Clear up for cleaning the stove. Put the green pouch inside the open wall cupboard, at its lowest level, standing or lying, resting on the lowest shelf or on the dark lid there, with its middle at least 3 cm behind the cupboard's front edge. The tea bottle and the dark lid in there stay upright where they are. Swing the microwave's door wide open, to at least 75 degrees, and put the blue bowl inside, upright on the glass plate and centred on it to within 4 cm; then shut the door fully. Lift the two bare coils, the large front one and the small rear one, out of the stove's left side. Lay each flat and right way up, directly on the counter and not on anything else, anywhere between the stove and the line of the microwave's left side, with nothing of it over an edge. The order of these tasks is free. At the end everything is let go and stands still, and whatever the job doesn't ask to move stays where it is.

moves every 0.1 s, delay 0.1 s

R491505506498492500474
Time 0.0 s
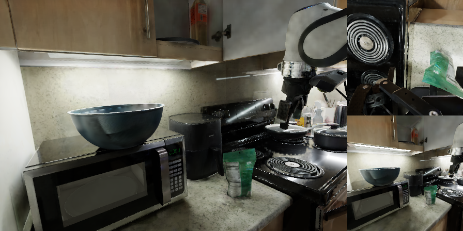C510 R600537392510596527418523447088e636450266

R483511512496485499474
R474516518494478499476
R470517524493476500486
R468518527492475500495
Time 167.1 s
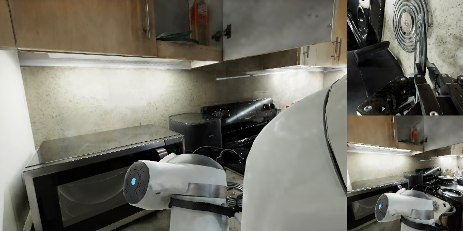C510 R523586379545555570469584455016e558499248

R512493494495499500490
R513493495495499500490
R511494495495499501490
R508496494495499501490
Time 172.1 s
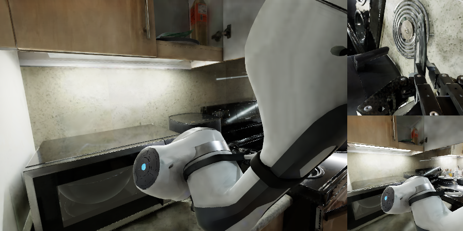C510 R527584377545558568469581451016e567470272

R497499501
R497499501
R497499501
R498499501
hold
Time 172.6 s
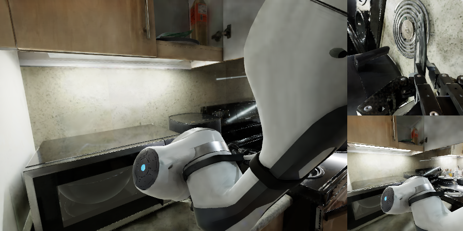C510 R526584378545558568469581451016e566471272

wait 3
R500502499e499500501
R498506496500500498490e497501508
R495511493501500496490e495501517
R491513489502501494490e493501527
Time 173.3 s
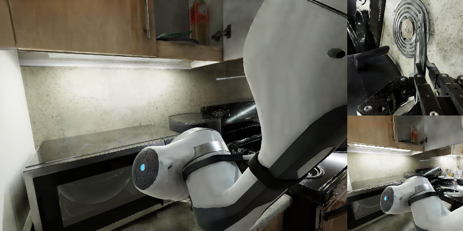C510 R526585377545558568470582451016e565471274

R486509487504501494490e494499535
R480501487505502496490e498496538
R476491489506501499490e503493538
R477483491505501501490e506491533
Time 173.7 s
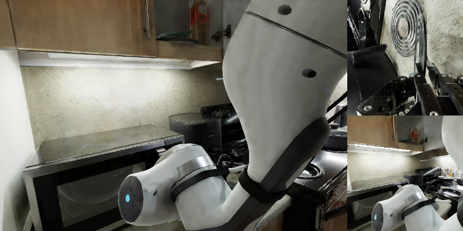C510 R521590374548551571475586455016e563472282

R483481493504501502490e509490524
R492484494502502501490e509490515
R499488494
R503492494
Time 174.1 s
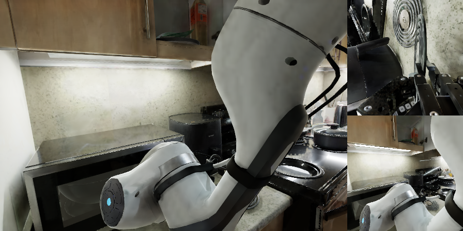C510 R515587374548550572472586458016e563472288

R505494493
R505495493
R504496493
R504497495
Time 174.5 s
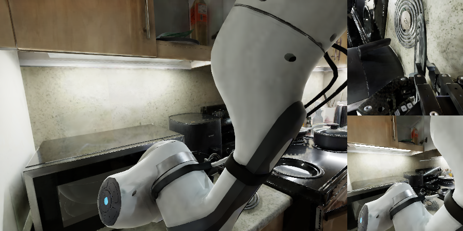C510 R516586373549549572473587459016e563471289

R504498498
R504500499
R504501500
R502501500
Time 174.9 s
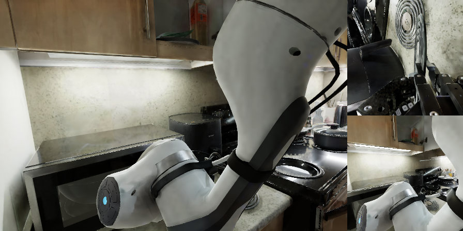C510 R517585373549549572473587459016e564470289

hold
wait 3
R495510500
R492519500
R491525501
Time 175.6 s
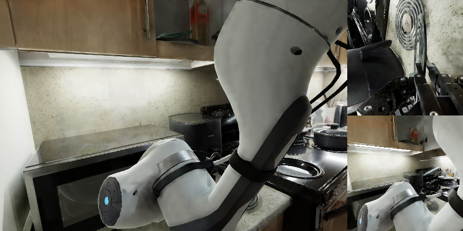C510 R517586372549550572473587458016e563471289

R490530503
R490530504
R490528505
R490522505
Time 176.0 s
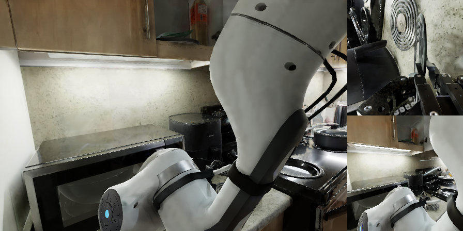C510 R516591372549549572474587458016e562473289

R491516505
R491512504500500501521
R492510504500500501521
R492509503500500501521
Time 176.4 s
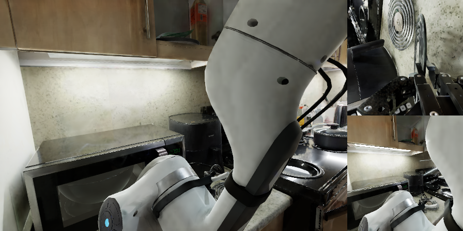C510 R516593372548549573474587459028e560475289

R493509503500500501512
R494509503
R496508503
R498506502
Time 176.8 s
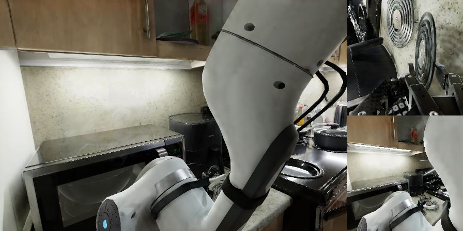C510 R514594373548549573474587459037e559476289

R500503501
hold
hold
R501498499
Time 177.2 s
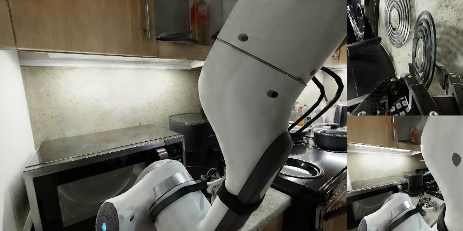C510 R514596373548549573473587459037e558477289

R501498498
R499507496
R498515494
R496523491
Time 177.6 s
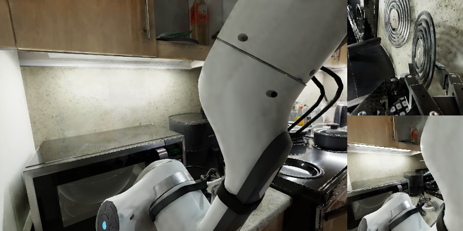C510 R514597373548550572472587458037e557479289

R494528489
R494527490
R494524492
R491516489
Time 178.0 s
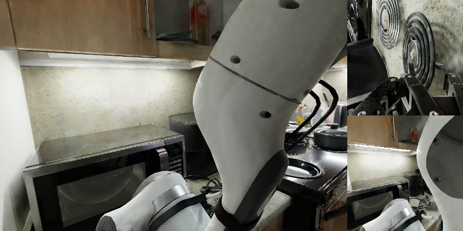C510 R513604371548550572473587458037e555482288

R489510486
R487504483
R488501482
R491499484
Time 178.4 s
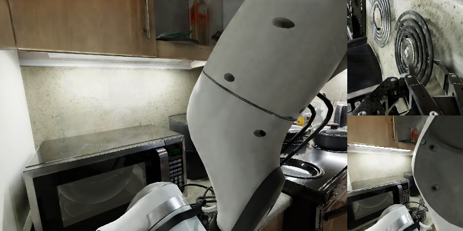C510 R509607367547551572472586457037e553485287

R496498488
R498498489502502498500
R499499489501502498500
R498500488501502498500
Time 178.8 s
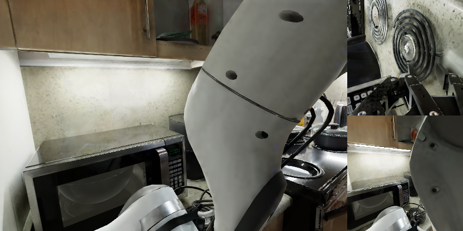C510 R507606365546551572472586457037e553485286

R498500487501501498500
R498500488502501497500
R500500490502501497500
R502501493502501497500
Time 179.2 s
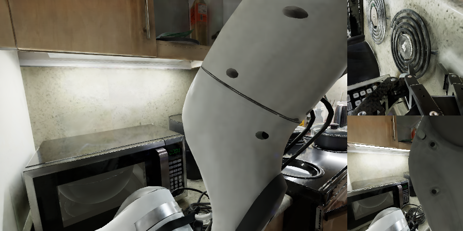C510 R506606363546551572472586457037e553485285

R503501495501501498500
R504501495
R503500495
R503500496
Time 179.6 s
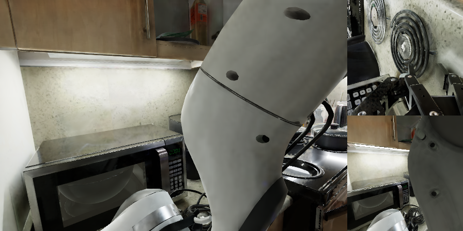C510 R506606362547551572472586458037e553486285

R501500497
R501501499
hold
hold
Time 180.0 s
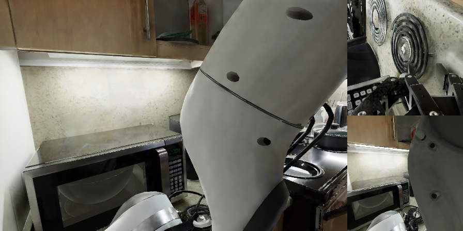C510 R506606361548550572473587458037e552486285

hold
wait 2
R500478501
R500457501
R503439500
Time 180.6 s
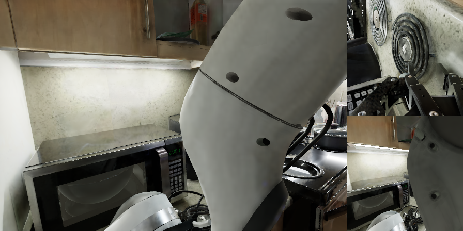C510 R506602362549549572472587460037e555483285

R507427500497499501500
R521428501492498504540
R536434501488497506540
R554443501484496508540
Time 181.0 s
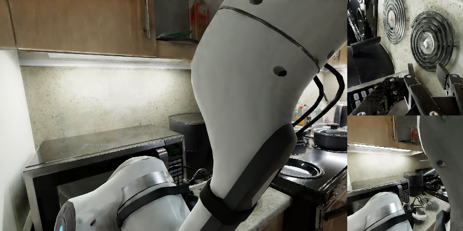C510 R507585363549553569468585458048e563473287

R564450500481495511540
R568457499478494513531
R570460497477494515523
R552474494482494512514
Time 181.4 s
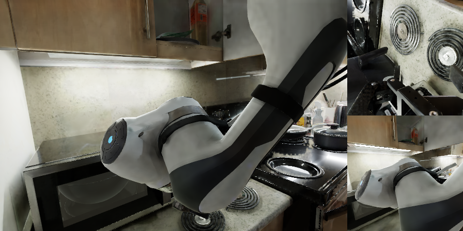C510 R523570366545567559460574446083e583457292

R534487491488493509505
R516499489493493506500
R506506490496493503500
R502508493498493502500
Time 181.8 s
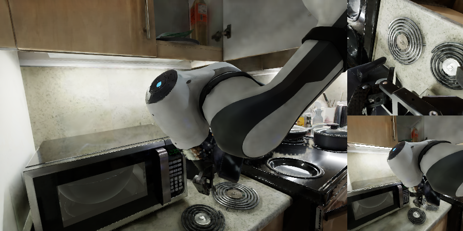C510 R531565365540575553455566440088e599449296

R500507496499494501500
R501504496499495501500
R501500498499497501500
R501497499
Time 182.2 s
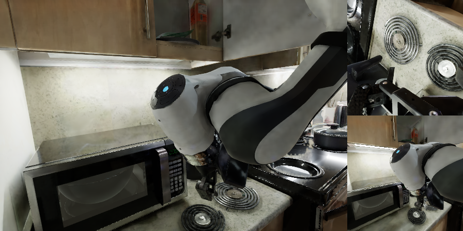C510 R531567364537576554458565437088e601449296

R501497501
R501498501
hold
hold
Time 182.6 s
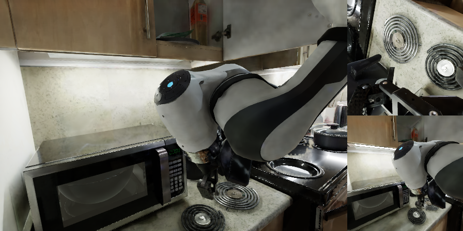C510 R532566364536576554458564436088e602449296

hold
hold
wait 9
R498500501
R498499501
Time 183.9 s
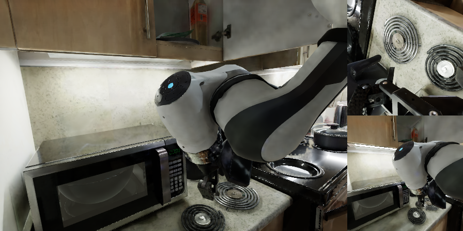C510 R532567364536576554458565436088e602449296

R498499501
R498499501
R498499501
hold
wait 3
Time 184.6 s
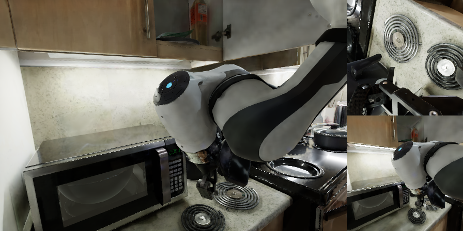C510 R531566364536576554458565436088e602449296

hold
hold
hold
hold
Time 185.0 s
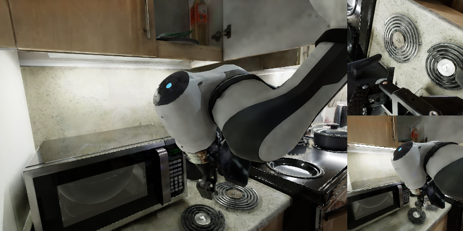C510 R531566364536576554458565436088e602449296

hold
hold
hold
hold
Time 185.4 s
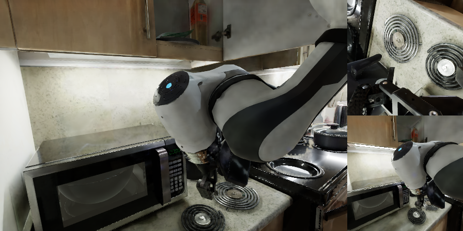C510 R531566364536576554458565436088e602449296

hold
hold
hold
hold
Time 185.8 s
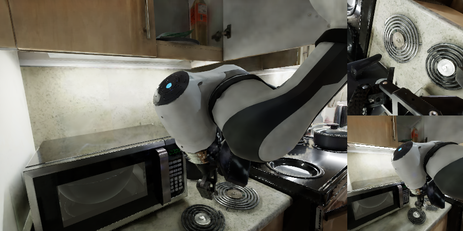C510 R531566364536576554458565436088e602449296

done
